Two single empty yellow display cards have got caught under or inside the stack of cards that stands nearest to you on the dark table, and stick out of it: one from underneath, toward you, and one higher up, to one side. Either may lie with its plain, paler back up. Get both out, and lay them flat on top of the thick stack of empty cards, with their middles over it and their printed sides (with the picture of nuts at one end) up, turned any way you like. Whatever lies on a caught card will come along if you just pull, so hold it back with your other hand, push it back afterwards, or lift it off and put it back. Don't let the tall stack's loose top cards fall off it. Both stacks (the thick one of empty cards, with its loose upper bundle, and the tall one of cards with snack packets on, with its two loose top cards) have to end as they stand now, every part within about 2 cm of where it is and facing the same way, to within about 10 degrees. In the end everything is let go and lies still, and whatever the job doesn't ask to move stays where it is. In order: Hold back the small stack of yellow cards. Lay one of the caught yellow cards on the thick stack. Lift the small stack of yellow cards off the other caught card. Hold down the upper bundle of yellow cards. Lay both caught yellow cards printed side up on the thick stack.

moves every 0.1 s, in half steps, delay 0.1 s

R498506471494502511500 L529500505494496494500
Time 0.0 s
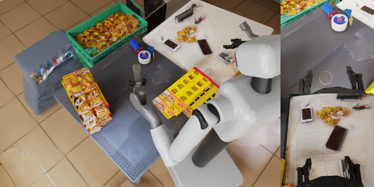C559 R638768504448558562577500564072e685759389 L489773437490559580599499513073e533758319

R495512443488504521500 L560500512491492488500
R496516436488506523500 L571492521492492486500
R498516437486506522494 L571494516489492487500
R499510461491504513494 L543492512495496493500
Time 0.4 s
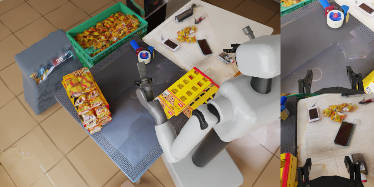C559 R637770494442555560577514562072e682760380 L499773439490565576598492519073e535760323

R501512457491504516500 L550504505488494493500e427462483
R497510448489504519500 L562508504484492491500e440470501
R499518436486506522500 L575504509485492490500e464486524
R496516432487508525500 L580502512484492487500
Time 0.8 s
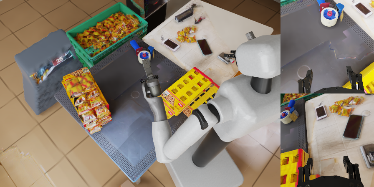C559 R636772485436552557576529558067e678760370 L508773440491570571596486525073e526756322

R498516437488506523500 L576500512488492489500
R498518437486506522494e501474432 L575498514491494488500
R497520435485506524494e508468427 L578502508491494488500e509510537
R497526435487506520495 L569504508492494489500e488496526
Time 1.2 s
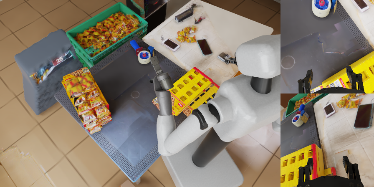C559 R635775472430545556571547552064e674756357 L523775442493577563592481533073e528758331

R496526436487506520495 L566508500491494491500
R493526434485506524500e498462437 L570512497491494491500
R494526440486506522500e512460445 L570512497491494491500
R494536435484504521500 L559516491491496495500e398432524
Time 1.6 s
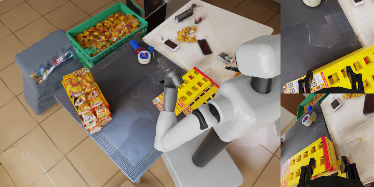C559 R633778461426538555565561546058e672751346 L536776442497581559589475539073e525757334

R492538436485506524500 L560518490493496496500
R491536441486506522500 L563518489492498493500
R489536441485506524494e517462464 L565520485492498493495
R486540438484506525494e524464470 L562520486494496494495
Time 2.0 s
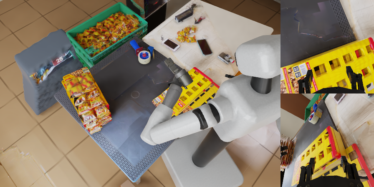C559 R631784450422532554556574537058e671744337 L548780440499584554585472545073e510746339

R488544439484504521500 L561520484494496494500
R487544440484504521500 L559520484494496494500
R486544442485504524500e517480486 L561522484492496493500
R487544445486504522500e525482491 L561522484492498493500
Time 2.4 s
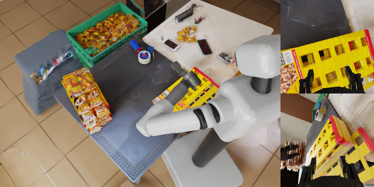C559 R628792437419522555542587527052e674738331 L562785436501587549581470551068e505740349

R483548443486504522494 L561522485494498494500
R482548442485504524494 L563524484494496494500e503480561
R483548447485506524500e520500504 L561522484492496493500e509482559
R483546452486506522500e528502511 L560520487494496494500
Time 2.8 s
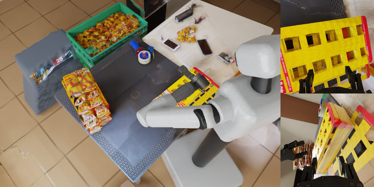C559 R625800427418513556527595517047e676736331 L575790433505589545577469555068e505737360

R482550442484502521500 L562522486494496494500
R482544449487504520500 L559524484494496494500e523500545
R489528471492502514500e521510516 L534514491
R489522478493502512493e531508519 L526510494497498496500
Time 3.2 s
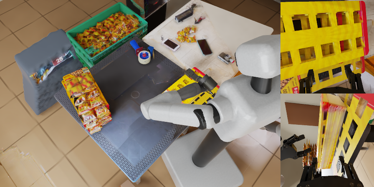C559 R622808417419506558513599508047e679738333 L586794430507591541574468559068e509736369

R489524474492500510493 L529510493496498495500e510488528
R488524473492502510496 L531514490496498495500e509482534
R494518481495502509500e520510518 L522508498
R494514485496502507500e530508521 L515508497498500499500
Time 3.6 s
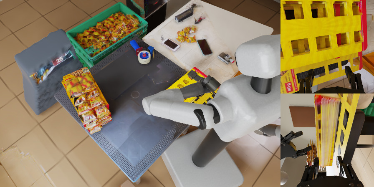C559 R620812413419503559506600503040e682740336 L592796428509592539572467561068e511735373

R493514483498498504500 L514506496e504482525
R492512486497500505500 L514506496498498499500e502476529
R496510491 L511502501
R496510491497500505500e525506521 L512504500498500499500
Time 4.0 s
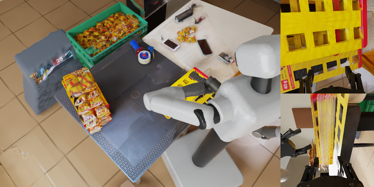C559 R619814410419501559503600502040e685741338 L594797428510592538571467562068e512733377

R496508491497500505500e532506524 L511506497
R495508488 L507504499e501480519
R496504495 L505500498e499480518
L497498505
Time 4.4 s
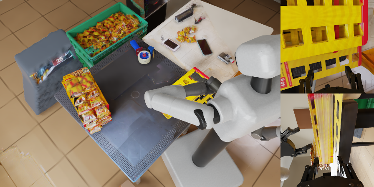C559 R619815409420500560500600500040e688742341 L597798427510592537571467562068e513731380

hold
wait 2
R488514509 L495526497500496500500
R476528519500498500500 L489554494
R467528523 L486566488497494501500
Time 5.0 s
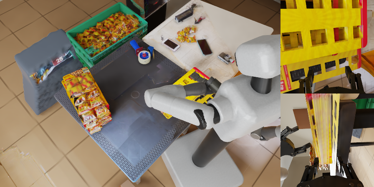C559 R618817409420500559500600500040e688743342 L596799428510592539571466562068e513731380

R466524525500496500500e499528538 L486562492
R467516523e505522537 L492546502
R468512521 L492534507
R466506520 L496526511
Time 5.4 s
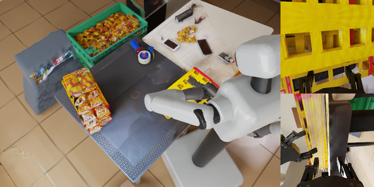C559 R612822414419500558500600500040e687748349 L594810427509592538569467564068e514734377

R468500521 L499526511
R480498512499500502460 L495524504
R491496504501498503460e506504510 L490522492
R496498500500500500472e507502508 L490520490
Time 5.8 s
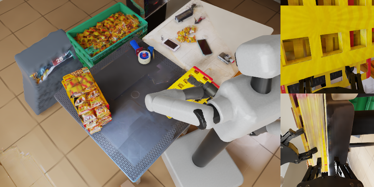C559 R607823418418500558500600500018e685751351 L595812431510591540569465563069e514735377

R498500499501500498492 L490520490
L490520490
L490520490
L490520490
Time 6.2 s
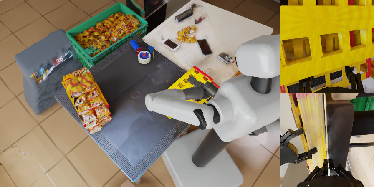C559 R607823418418501558501600500002e685751352 L595812431510591540569465563069e514735377

R511498492 L490520490
R524498486 L490520490
R546498475 L490520490
R561500463 L485522490496496503500
R567500457 L481522489495496504500
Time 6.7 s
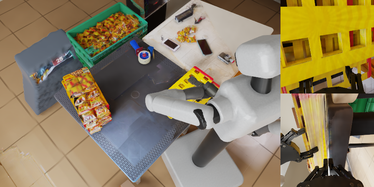C559 R612822416419500558500600501002e687750352 L596812431511591540569464562070e515735377

R500500500500500500498 L500500500500500500500
R500500500 L500500500
R499494497
R506496494
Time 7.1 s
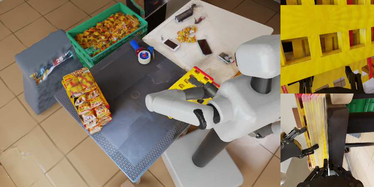C559 R616822414419500558500600500002e689748351 L596812431512591540569464562069e515736377

R504500497
hold
L505498498499498502493
L513494498499498502493
